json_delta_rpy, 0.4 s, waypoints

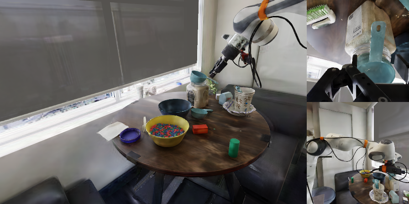R 690 -192 186, 52 26 -81, -47 88 -2, 62. Camera 294 622 405, 68 -63 -38, -70 -71 -8

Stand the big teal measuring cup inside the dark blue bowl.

{"arm": {"position": {"x": 1.9, "y": 3.8, "z": -30.7}, "rotation": {"roll": -0.6, "pitch": -1.0, "yaw": -0.6}, "grip": 0.71}}
